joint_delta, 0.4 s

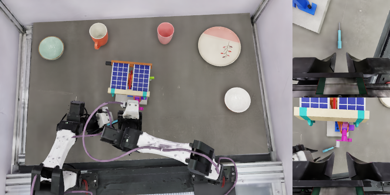R joints 71 111 97 -62 51 71, 239 41 162, 76 -11 -64, -13 -99 1, 40. L joints -11 77 39 -30 38 56, 240 178 55, 17 -65 -74, -97 -26 1, 36. Camera -14 -11 1441, 26 -1 -97, -5 -100 0

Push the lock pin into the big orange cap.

R500500500498500500499 L482499521505484483501
